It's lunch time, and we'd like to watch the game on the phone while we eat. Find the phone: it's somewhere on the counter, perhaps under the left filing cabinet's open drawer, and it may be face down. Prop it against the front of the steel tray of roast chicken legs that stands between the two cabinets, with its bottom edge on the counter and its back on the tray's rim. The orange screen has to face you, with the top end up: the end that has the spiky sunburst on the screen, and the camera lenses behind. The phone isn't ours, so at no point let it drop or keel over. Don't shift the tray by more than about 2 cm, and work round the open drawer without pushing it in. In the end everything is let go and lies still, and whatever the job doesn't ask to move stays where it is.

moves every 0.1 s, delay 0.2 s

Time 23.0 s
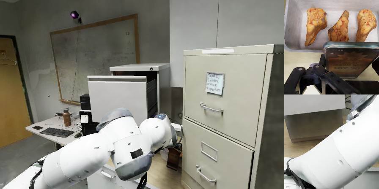C514 R548661490531587539578500437082e483568365

R510508511
R510507510
R510507509
R511508508
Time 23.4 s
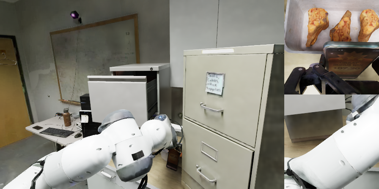C514 R549662491531587540578501438082e484569366

R510508507
R509506506
R508505505
R508503505
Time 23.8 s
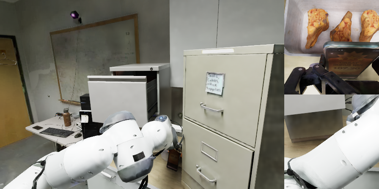C514 R550664492530587540578501438082e485571367

R508502504
R508502504
R507502503
R506503503
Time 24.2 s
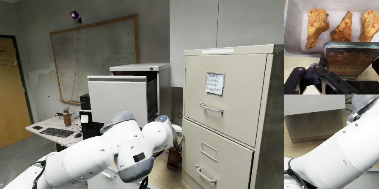C514 R550664493530586540578501438082e485571367

R504502502
R503502501
hold
hold
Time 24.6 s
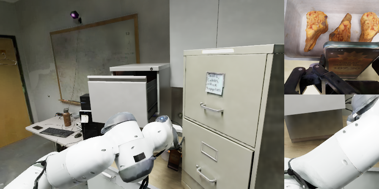C514 R551664494531586540578501437082e485572368

R500500498
R500500498
hold
hold
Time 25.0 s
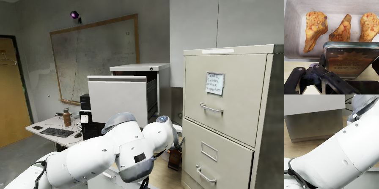C514 R552665494531586540578501438082e485572368

hold
hold
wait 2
R499499499500501500514
R499499499500501500506
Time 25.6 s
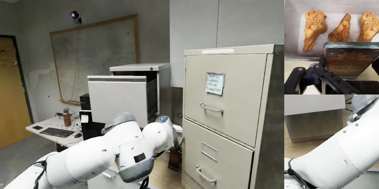C514 R552665494531586539578500438082e485572368

R499499500500501500506
hold
hold
R499501498
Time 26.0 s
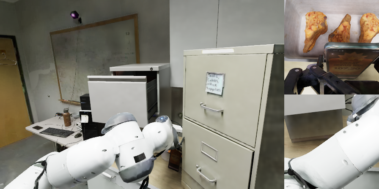C514 R552664494532586540578500437088e485572368

R499501498
R499501498
R499501498
R499501498
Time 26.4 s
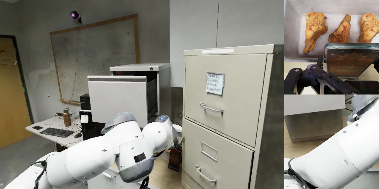C514 R552664494532586539578500437088e485572368

hold
R495498493
R491496488
R484492479
R481489475
R481488476
R482488479
R483488483
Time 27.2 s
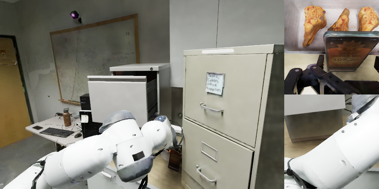C514 R548663487532587537577499436088e483568364

R484489487
R485490490
R487490492
R489490493
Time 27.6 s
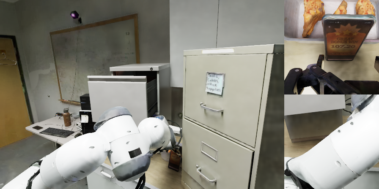C514 R545662483532587537577499436088e482564361

R490490494503499500500
R490489494503499500500e492486493
R491490496503498500500e493487495
R493490498503498500500
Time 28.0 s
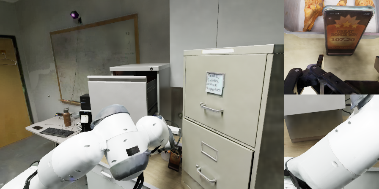C514 R542661480532587536577498436088e480561359

R495492500503499500500
R496493502503499500500
R497493502503499501500
R497494503503499501500
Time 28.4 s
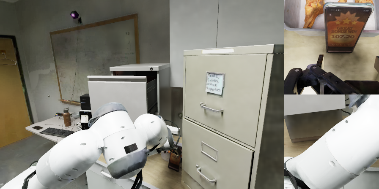C514 R542660480532587536577498436088e479560358

R498495501
R498497500
hold
hold
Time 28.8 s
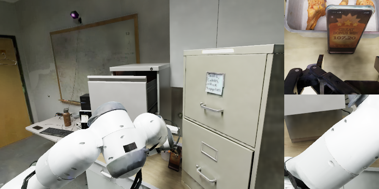C514 R541659480532587539577500436088e479559358

hold
hold
hold
hold
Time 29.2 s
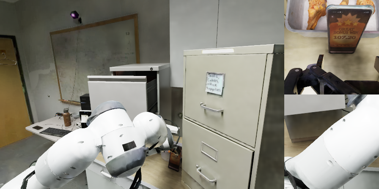C514 R541659480531587539577500437088e479558358

hold
hold
hold
hold
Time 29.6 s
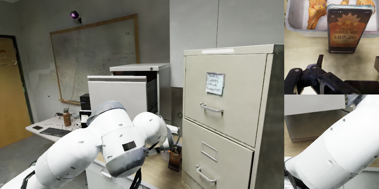C514 R541659480531587539578500437088e479558358

hold
hold
hold
hold
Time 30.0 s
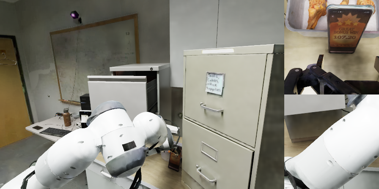C514 R541659480531587539578500437088e479558358

hold
hold
hold
hold
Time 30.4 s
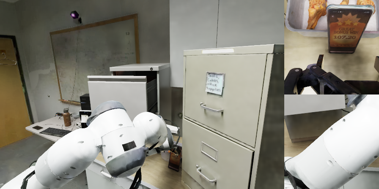C514 R541659480531587539578500437088e479558358

done
